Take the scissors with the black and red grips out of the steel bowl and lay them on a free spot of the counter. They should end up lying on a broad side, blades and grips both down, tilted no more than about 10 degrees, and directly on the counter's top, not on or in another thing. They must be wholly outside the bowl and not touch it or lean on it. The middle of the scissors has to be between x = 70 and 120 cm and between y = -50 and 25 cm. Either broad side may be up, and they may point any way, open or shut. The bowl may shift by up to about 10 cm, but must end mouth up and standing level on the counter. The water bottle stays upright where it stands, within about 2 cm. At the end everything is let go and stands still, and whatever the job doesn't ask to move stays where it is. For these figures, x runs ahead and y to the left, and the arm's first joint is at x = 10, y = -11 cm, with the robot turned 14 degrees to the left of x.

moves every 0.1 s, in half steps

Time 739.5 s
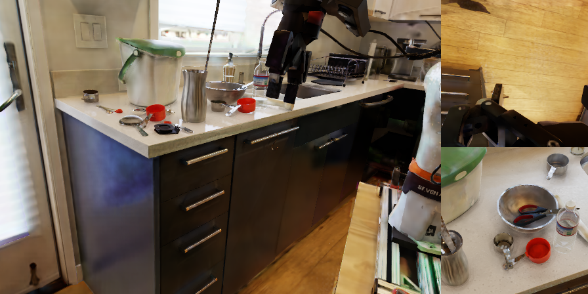C521 R531532379486597481449477417085e658444384

R505496530502496501465
R512492559502494499465
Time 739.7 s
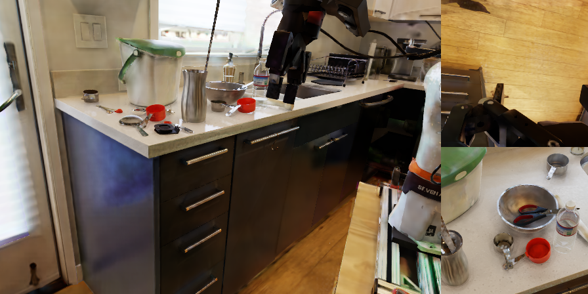C521 R531531379486597481449477417082e658444384

R516490583504492499468
R522488599505490497479
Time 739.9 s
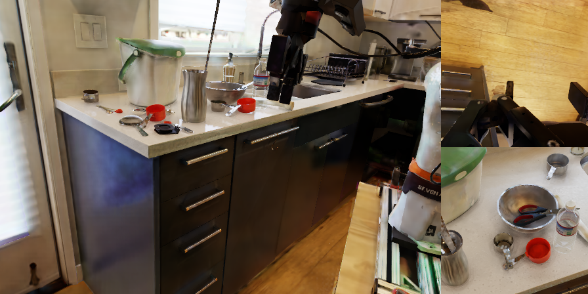C521 R532531386487597481451477416057e658443384

R525486604507488498488
R527484604507488498500
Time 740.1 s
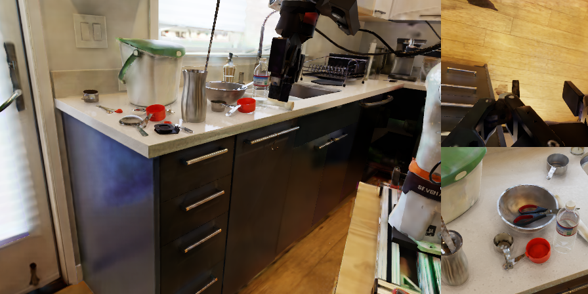C521 R533531393487598482452478415050e658443384

R521482578507490498500
R521480578507490498500
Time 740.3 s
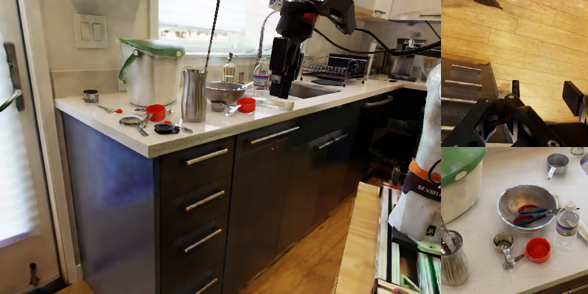C521 R534531399488598482454479414050e658443384

R522478582507488496500
R523476595507486496500
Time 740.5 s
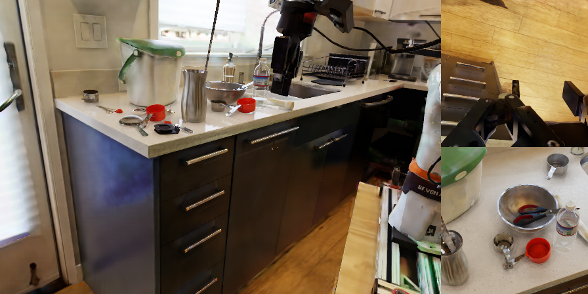C521 R535530403488598483455480413050e658443384

R519478577505490497500
R516478581505490497500
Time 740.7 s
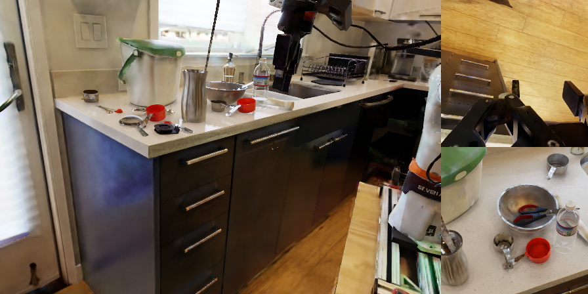C521 R537529409489598484457481412050e658443385

R517480585505488495500
R520480598507488496500
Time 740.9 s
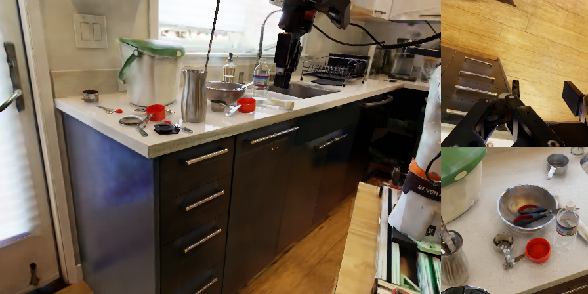C521 R538528416489598485460482410050e657443385

R514482580505490495500
R516482583505490495500
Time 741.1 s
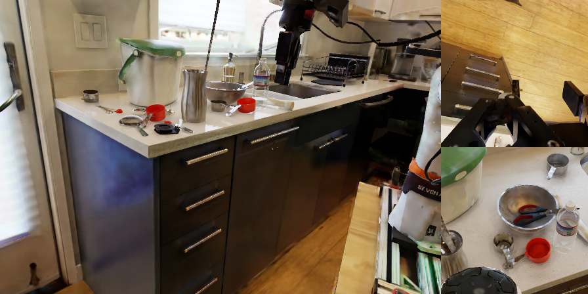C521 R539527421489598486461483409050e656443385

R517482587506488493500
R519480600506488493500
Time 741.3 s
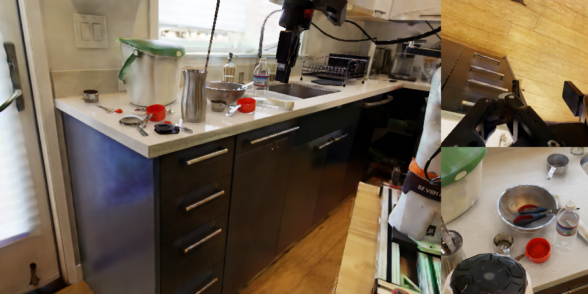C521 R540527425490599487463484409050e656442386

R514484580504490493500
R515484585503490495500
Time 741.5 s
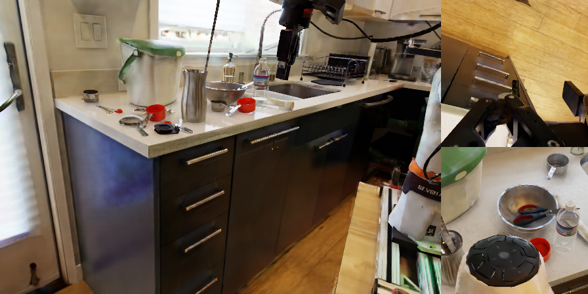C521 R541526433491599488465485408050e654441387

R514482588506488493500
R517480600506486493500
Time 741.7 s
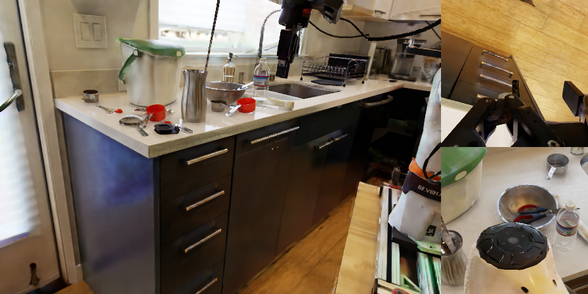C521 R542526437491599488466486407050e652441387

R516482581506490493500
R513484584503490495500
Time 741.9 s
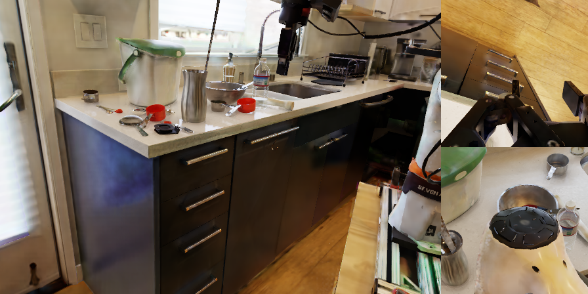C521 R543525444492599490469488406050e650440389

R514484590506488493500
R514482603506486493500
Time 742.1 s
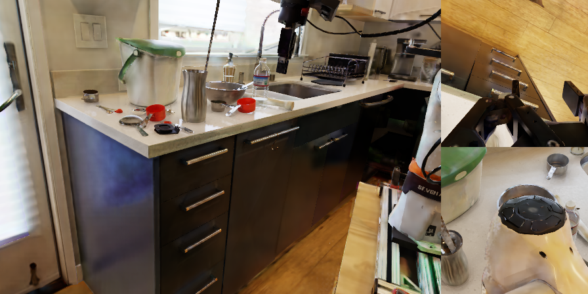C521 R544524449492599491471489405050e648439390

R513484584504490493500
R511484585504490493500
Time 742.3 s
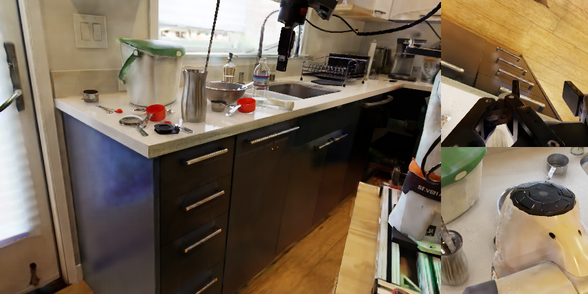C521 R545524455493599491473490404050e646439392

R509484591506488493500
R510482604506486493500
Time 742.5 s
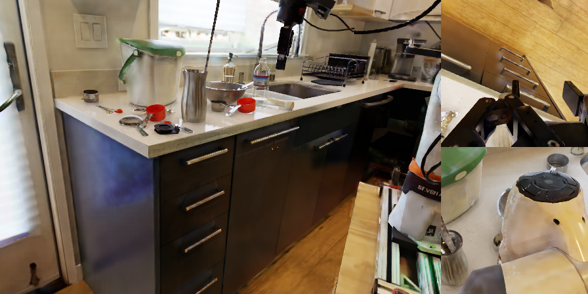C521 R545523459493599492474491404050e644438393

R509486585506488493500
R508486589504488493500
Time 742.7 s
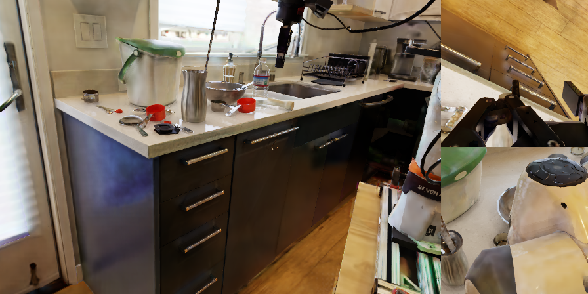C521 R545523466494600493477492403050e641438395

R505486592506488493500
R504484604506488493500
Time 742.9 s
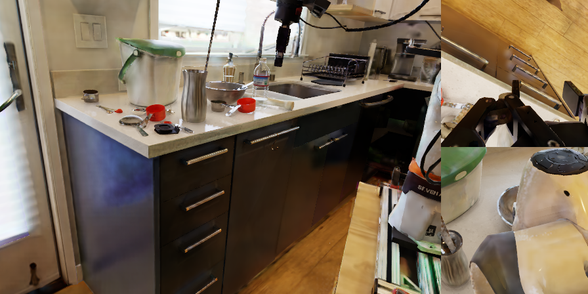C521 R545522473494600494480493402050e638437397

R504486586506490493500
R502488589506488493500
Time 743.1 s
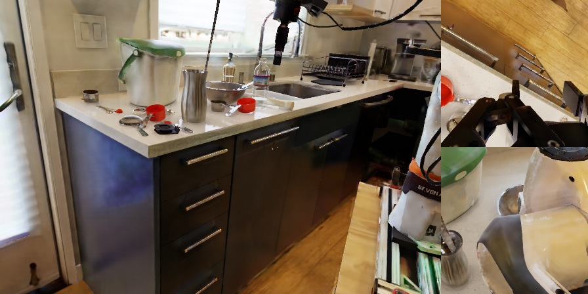C521 R545522477494600495481494402050e635437399

R497488592506488491500
R496486604506486491500
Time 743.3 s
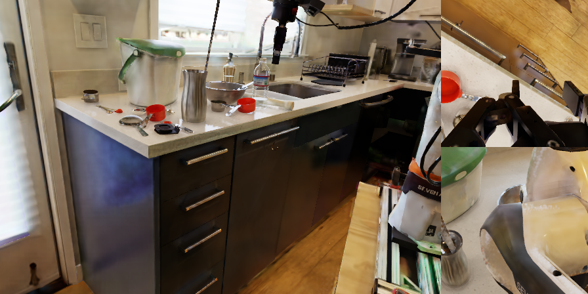C521 R545522482495600496483495401050e632437401

R496488586506488493500
R493490589506488493500
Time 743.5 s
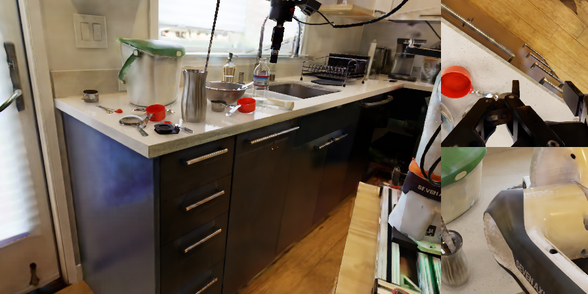C521 R544521490496600498487497401050e627437404

R488490594506488493500
R483488603506486493500
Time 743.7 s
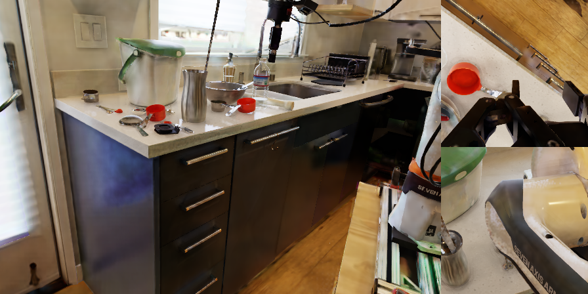C521 R543521496497600499489499401050e624437407

R484490585504490493500
R476492585503488495500
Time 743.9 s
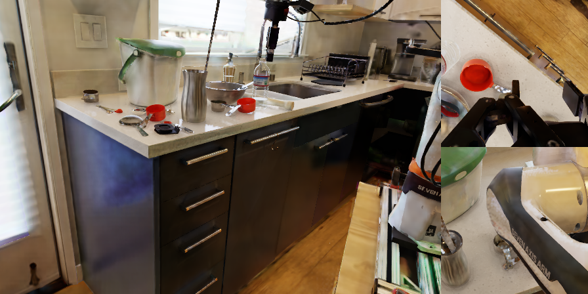C521 R542521502498600501492501400050e619438409

R468492585503488495500
R461492593503486497500
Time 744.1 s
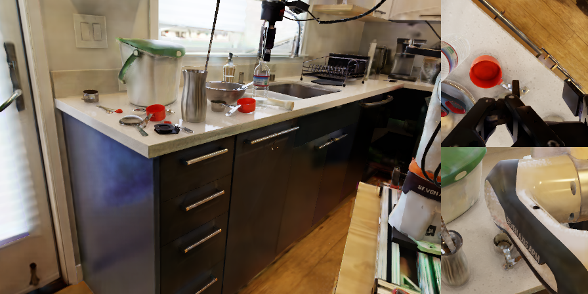C521 R540521507499600503495503400050e615439412

R468492574501490498500
R463494577501490498500
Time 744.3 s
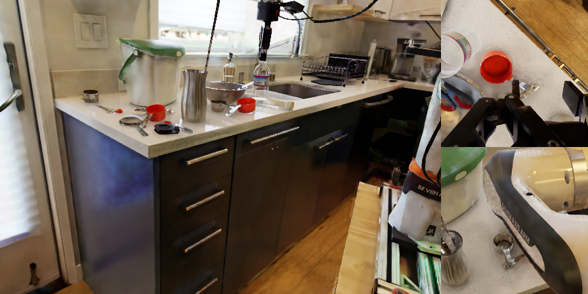C521 R538521512500600504497504400050e611440414

R457496580501488498500
R450494588501486498500
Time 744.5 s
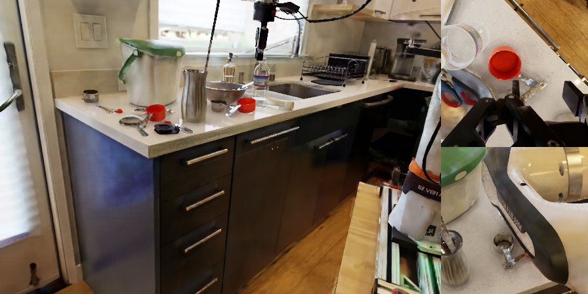C521 R535522517500600505500505400050e606442418

R459494572501490498500
R458498576501490498500
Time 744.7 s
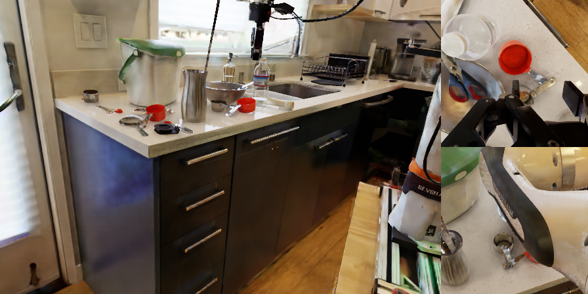C521 R532522523501600506502506400050e601445421

R454498581501488498500
R448498590502486499500
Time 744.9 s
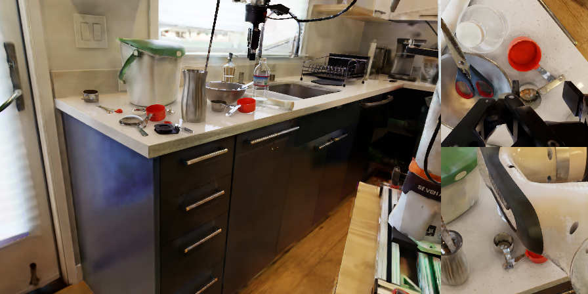C521 R530522526501600507504507400050e599446423

R458496574501490498500
R459506576501490498500
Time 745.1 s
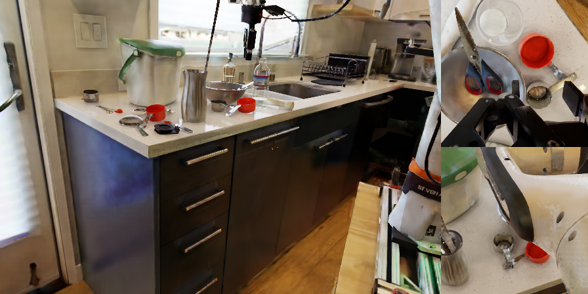C521 R527523533502600508507508401050e593451428

R460512581502488499500
R458516590502486499500
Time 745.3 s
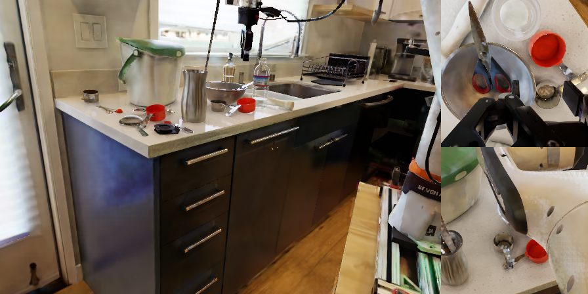C521 R525525538503599510509509401050e590455432

R465512571500490500500
R470520575500490500500
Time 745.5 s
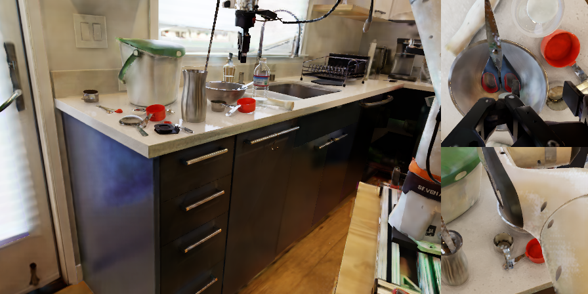C521 R523527543503599511512510401050e587459436

R474526576502490501500
R477530579501490502500
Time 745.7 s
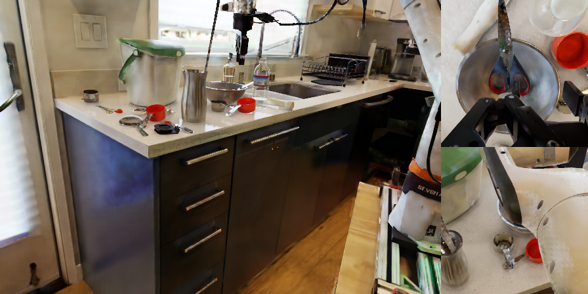C521 R522529548504599512513511402050e585463440

R480526567499490502500
R485524558499492502500
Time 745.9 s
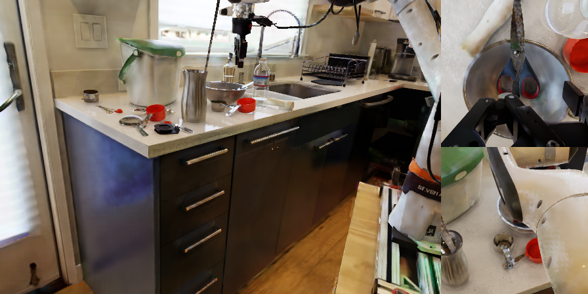C521 R522532552504599512515511402050e584467442

R487518548499492502500
R487514540499492504500
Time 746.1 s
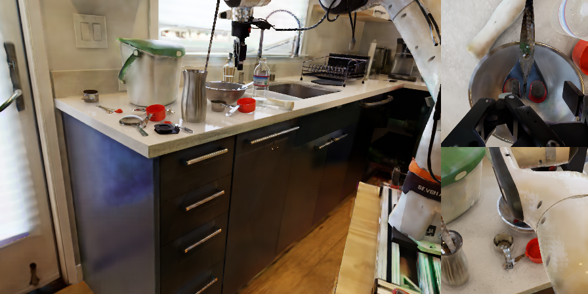C521 R522535556504599513516512402050e582471446

R489510534499494504500
R490506529499494504500
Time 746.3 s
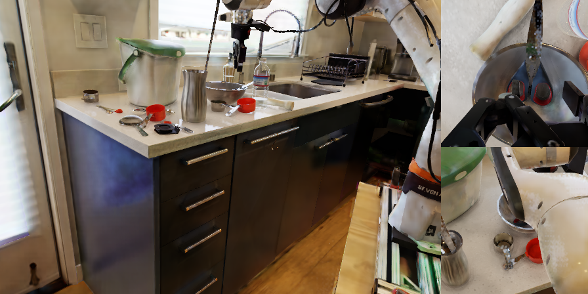C521 R522536558504599513517512402050e582473448

R492504523499496504500
R491502520499496504500
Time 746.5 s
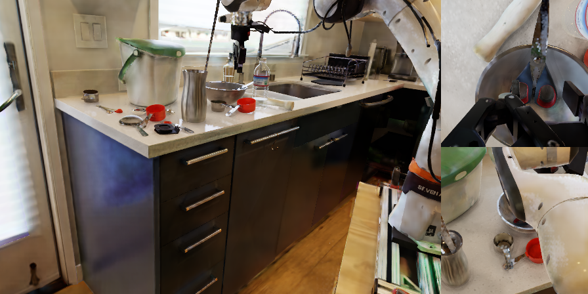C521 R522538560505599514517513402050e582475449

R491502518497496505500
R491502518497494505500
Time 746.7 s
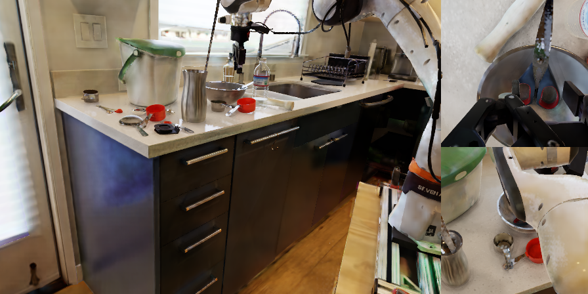C521 R521538561504599514518513402050e582476450

R492500516497496505500
R493496513499496504500
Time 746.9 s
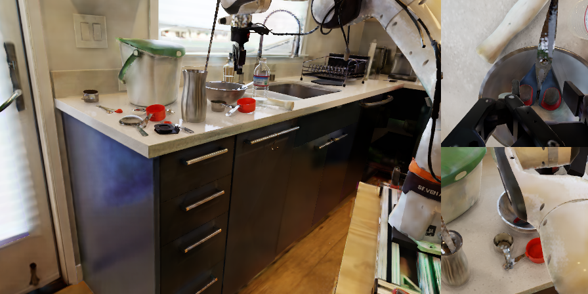C521 R522539562504599514518513402050e582478451

R492494506
R491490504497496503500
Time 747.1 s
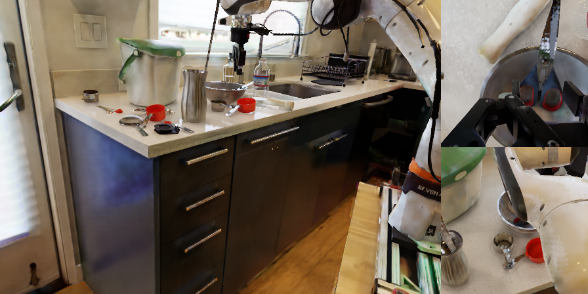C521 R522539562504599514518513402050e582478451

R491490502497496503500
R493490504497496503500
